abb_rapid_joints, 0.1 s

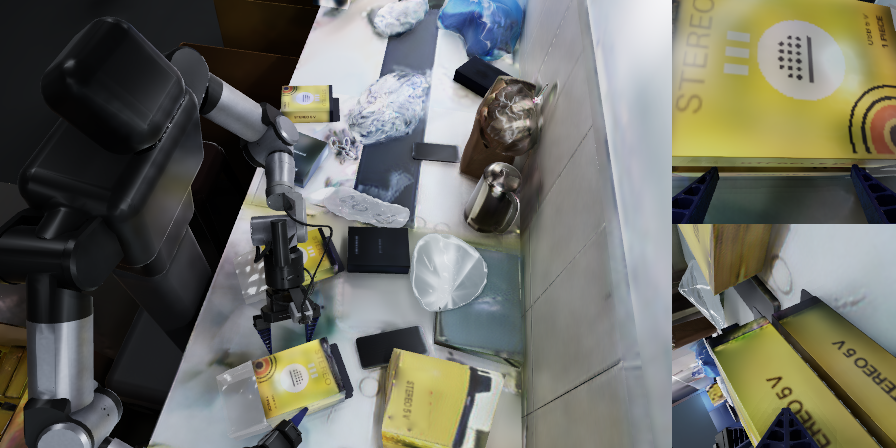R joints -17 -51 12 -59 -123 70 -88, 382 -282 105, 41 76 -50, -46 -30 -84, 0. L joints -43 23 -59 -100 39 50 70, 312 -151 104, 21 -69 -69, -83 -50 25, 89. Camera 491 -474 1159, -11 54 -84, 98 21 0
T_ROB_R: MoveAbsJ [-17.0,-51.4,11.8,-59.1,-123.0,70.1,-87.6], vmax, fine, tool0;
T_ROB_R: g_MoveTo 0.0;
T_ROB_L: MoveAbsJ [-42.7,23.0,-58.8,-100.5,39.2,50.3,69.9], vmax, fine, tool0;
T_ROB_L: g_MoveTo 88.8;

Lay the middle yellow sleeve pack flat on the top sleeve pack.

T_ROB_R: MoveAbsJ [-17.7,-50.6,12.2,-57.4,-122.9,70.8,-88.9], vmax, fine, tool0;
T_ROB_L: MoveAbsJ [-42.5,22.7,-59.0,-99.5,39.1,49.2,70.3], vmax, fine, tool0;
T_ROB_L: g_MoveTo 89.7;
